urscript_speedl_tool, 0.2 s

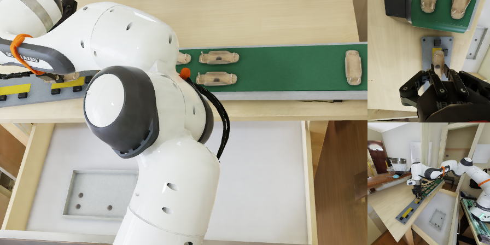R -470 794 648, -2 100 0, 0 0 -100, 32. Camera 848, -15 85 50, 98 17 0

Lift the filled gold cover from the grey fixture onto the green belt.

speedl(in_tool([0.196, 0.008, -0.122, 0.00, 0.03, 0.05]), a=5)
rq_move(212)
